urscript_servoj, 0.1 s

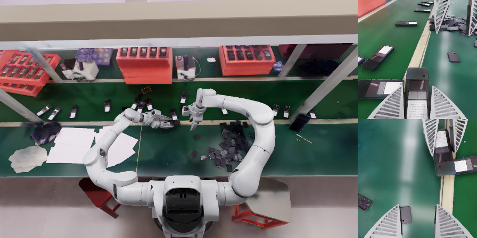R joints 38 -35 -114 -100 48 -47 53, 499 -61 127, -2 18 -98, 100 9 0, 61. L joints 29 59 53 -93 -35 19 -54, 549 87 67, 18 -75 -64, -97 -23 -1, 48. Camera -114 -4 1269, 50 2 -86, 0 -100 -3
servoj([0.6578, -0.6127, -1.9954, -1.7527, 0.8307, -0.8125, 0.9247]) # right
rq_move(126) # right
servoj([0.5105, 1.0318, 0.9181, -1.6218, -0.6151, 0.3364, -0.9351]) # left
rq_move(153) # left

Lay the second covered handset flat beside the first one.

servoj([0.7115, -0.7173, -2.0355, -1.8159, 0.7904, -0.7685, 0.9630]) # right
rq_move(125) # right
servoj([0.5028, 0.9874, 0.9049, -1.6015, -0.6409, 0.4262, -0.8417]) # left
rq_move(183) # left
